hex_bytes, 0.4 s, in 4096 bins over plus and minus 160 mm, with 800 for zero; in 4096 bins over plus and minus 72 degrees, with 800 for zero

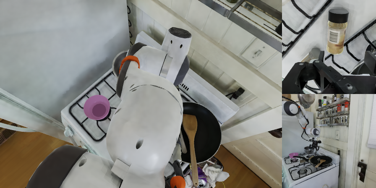R 64 769 279, -14 95 -27, 99 13 -5, 71. Camera 902, -1 93 37, 100 1 0

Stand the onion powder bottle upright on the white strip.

7F08017F48027F97FC323
